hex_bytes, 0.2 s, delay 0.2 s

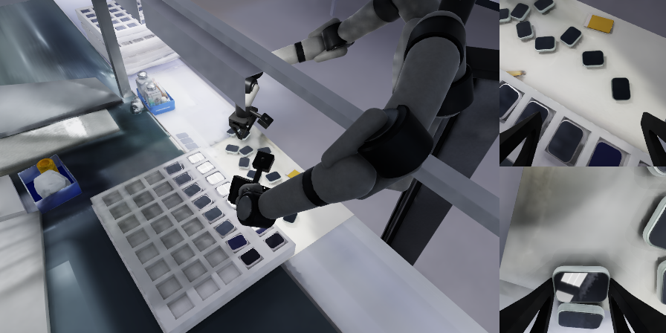R -24 843 1005, -1 100 0, -49 0 -87, 47. L 32 710 596, 29 70 65, 91 1 -41, 89. Camera 846, 0 71 70, 100 0 0

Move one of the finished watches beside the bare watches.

84581D76480C8047A28B580080080080080080002B
